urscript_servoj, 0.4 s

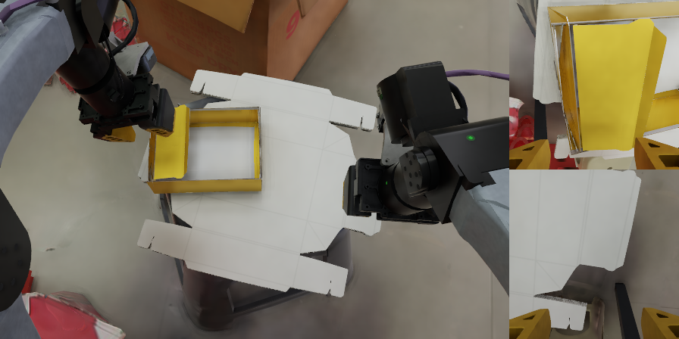R joints 17 92 70 -58 0 16, 304 -136 121, 16 5 -99, 3 -100 -4, 49. L joints 1 119 98 -74 17 -5, 378 187 101, -8 -29 -95, 12 -95 28, 45. Camera 118 7 700, 34 4 -94, 10 -99 0
servoj([0.3026, 1.6099, 1.2216, -1.0198, 0.0001, 0.2776]) # right
rq_move(120) # right
servoj([0.0121, 2.0766, 1.7184, -1.2994, 0.2907, -0.0870]) # left
rq_move(131) # left

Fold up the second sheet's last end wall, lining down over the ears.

servoj([0.1244, 1.3972, 1.0342, -0.9699, 0.0065, 0.1028]) # right
rq_move(99) # right
servoj([-0.0625, 2.0557, 1.7070, -1.2560, 0.0972, -0.1990]) # left
rq_move(115) # left
